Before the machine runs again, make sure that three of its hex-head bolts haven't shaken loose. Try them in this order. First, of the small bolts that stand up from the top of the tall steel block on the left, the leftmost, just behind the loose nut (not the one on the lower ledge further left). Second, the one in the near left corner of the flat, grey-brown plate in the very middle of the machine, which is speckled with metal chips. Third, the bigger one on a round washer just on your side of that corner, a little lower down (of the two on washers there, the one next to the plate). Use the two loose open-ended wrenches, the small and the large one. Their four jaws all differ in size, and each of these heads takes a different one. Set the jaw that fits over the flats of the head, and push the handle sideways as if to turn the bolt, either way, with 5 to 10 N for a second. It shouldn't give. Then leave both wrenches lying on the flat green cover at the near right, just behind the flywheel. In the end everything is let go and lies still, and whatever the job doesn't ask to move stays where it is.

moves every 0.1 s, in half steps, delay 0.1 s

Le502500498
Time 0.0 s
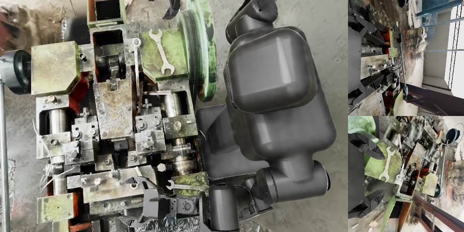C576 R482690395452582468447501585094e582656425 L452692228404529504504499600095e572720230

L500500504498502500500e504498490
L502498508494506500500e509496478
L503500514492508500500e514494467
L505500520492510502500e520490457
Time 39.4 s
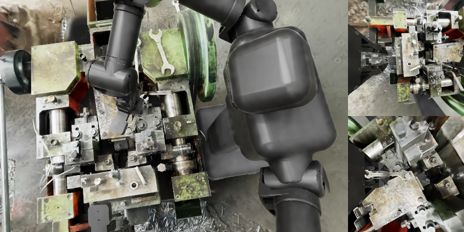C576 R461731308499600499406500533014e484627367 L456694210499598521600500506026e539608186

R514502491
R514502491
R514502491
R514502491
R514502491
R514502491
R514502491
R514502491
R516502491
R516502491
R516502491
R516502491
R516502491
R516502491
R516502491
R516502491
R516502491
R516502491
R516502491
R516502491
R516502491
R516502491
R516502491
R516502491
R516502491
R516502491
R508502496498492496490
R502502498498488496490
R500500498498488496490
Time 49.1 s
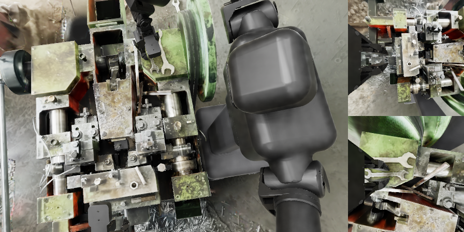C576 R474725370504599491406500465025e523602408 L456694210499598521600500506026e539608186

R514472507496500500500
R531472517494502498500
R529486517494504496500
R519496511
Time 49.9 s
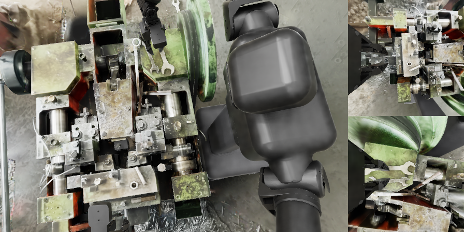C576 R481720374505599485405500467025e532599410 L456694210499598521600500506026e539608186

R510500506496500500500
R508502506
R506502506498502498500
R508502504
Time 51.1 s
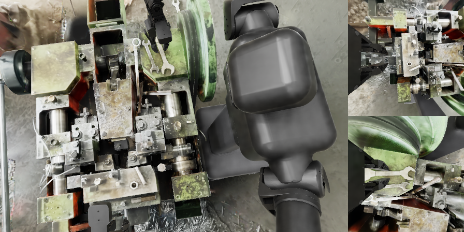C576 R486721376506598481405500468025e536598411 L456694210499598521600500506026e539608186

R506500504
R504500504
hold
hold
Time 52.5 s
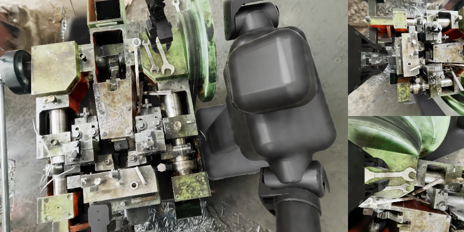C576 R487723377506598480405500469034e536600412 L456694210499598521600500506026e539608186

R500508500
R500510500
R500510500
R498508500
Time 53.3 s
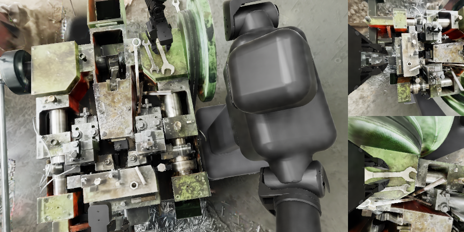C576 R487725377506598480405500469034e535601413 L456694210499598521600500506026e539608186

hold
hold
R500502500500500500465
R500502500500500500465
R500502500500500500476
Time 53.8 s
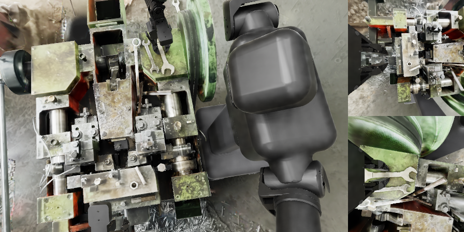C576 R487726377506598480405500469021e534601413 L456694210499598521600500506026e539608186

R502502500500500498482
R502502500500500498482
R502502500500500500482
hold
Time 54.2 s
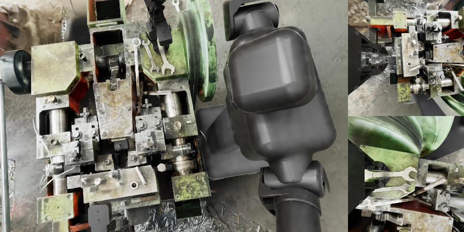C576 R486726377507598480405500469018e534601413 L456694210499598521600500506026e539608186

hold
R500488500
R500474500
R487442483
R476420463
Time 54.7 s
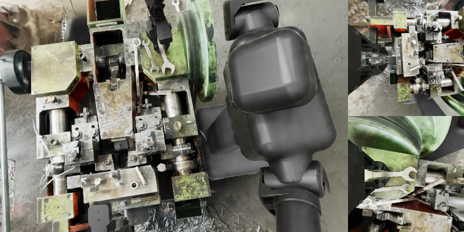C576 R487722376508598481405501470018e536599412 L456694210499598521600500506026e539608186

R468410454
R468412456
R479446473
R488480493
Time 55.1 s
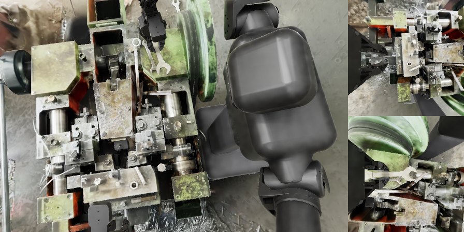C576 R482706368507598480405501469018e539593407 L456694210499598521600500506026e539608186

hold
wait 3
R494498500502502500490e496494492
R476498505506504502490e479484475
R454500506512508501490e454472450
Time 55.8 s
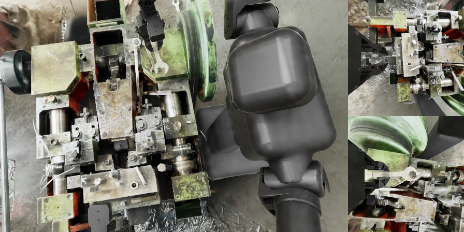C576 R480705368506598481405501470018e538591405 L456694210499598521600500506026e539608186

R436504497516508501490e428468425
R423516476518504503490e409474402
R419532446518500503490e394490387
R428552413514496501490e388510377
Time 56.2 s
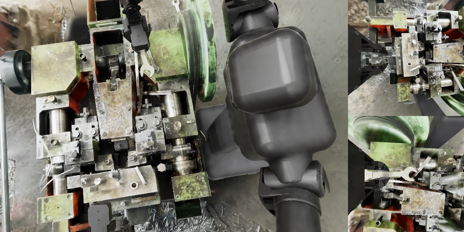C576 R466706365503600492403501476018e524587389 L456694210499598521600500506026e539608186

R444572383508492498490e390532375
R468586367504488496490e402548383
R492588368500488494490e421556398
R509576389498490494490e444550423
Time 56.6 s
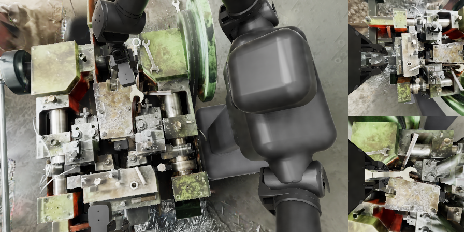C576 R456720341504600497404503472018e504591365 L456694210499598521600500506026e539608186

R511550431498494496490e468534454
R505520474e487516481
R500504496
hold
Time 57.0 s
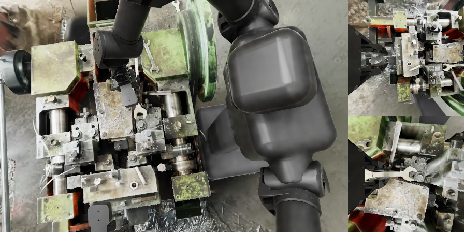C576 R457728329507600496405505468018e497597356 L456694210499598521600500506026e539608186

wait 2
R500504498502500500490
R500506496
R500508494504498500490e489514521
R500506496e490516535
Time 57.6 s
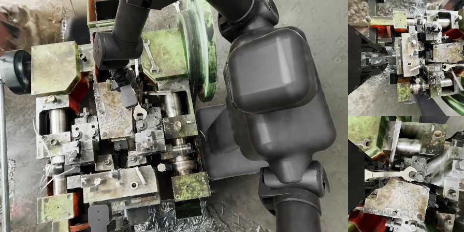C576 R457729329507600498405505468018e497598355 L456694210499598521600500506026e539608186

R504504490
R502504492
R502506494502500498490
R500506496e489518525
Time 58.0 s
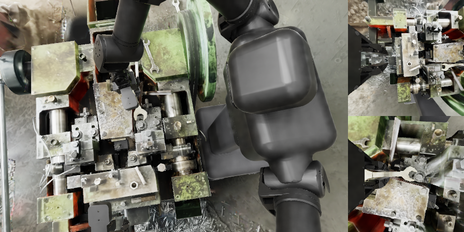C576 R457730328507600498406506468018e495600359 L456694210499598521600500506026e539608186

R500506494e490520535
R503506488
R503504488
R498502494
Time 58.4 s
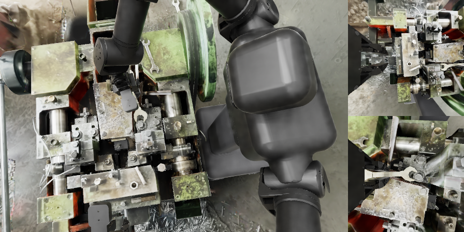C576 R457731327507600499406507468018e494603363 L456694210499598521600500506026e539608186

R496502494e493516522
R498502492498500500490e493518526
R502504490
R502502492
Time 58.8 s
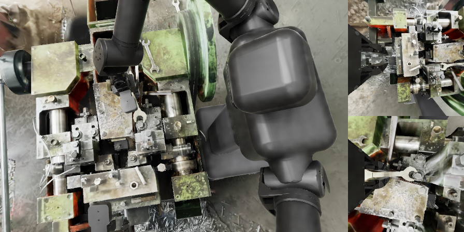C576 R456731326507600498406506468018e493605365 L456694210499598521600500506026e539608186

R502502494
R502502492498502500490e497510514
R502504492e495512518
R504504490496502500490
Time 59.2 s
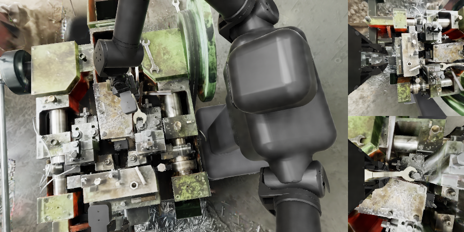C576 R456732325507600498405506469018e492606366 L456694210499598521600500506026e539608186

R504502490
R504502492
R504504492498502500490
R504504492
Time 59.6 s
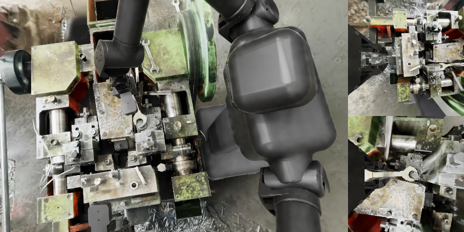C576 R457732323507600496405505469018e492607367 L456694210499598521600500506026e539608186

R504502492498502500490
R502502490
R502502494e496510510
Re497510512
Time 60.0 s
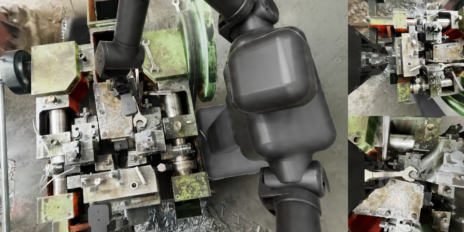C576 R457732322506600495405504471018e492607367 L456694210499598521600500506026e539608186

hold
hold
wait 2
R504500500500504498490
R508500500500506498490
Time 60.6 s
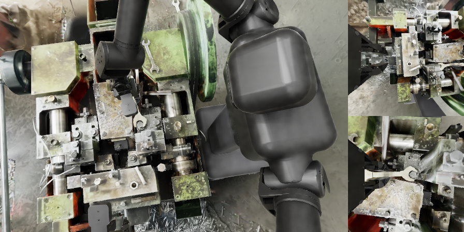C576 R457732322506600495404505471018e491609369 L456694210499598521600500506026e539608186

R508502498498506500490
R510502498
R510500500500504498490
R512500499500506498490
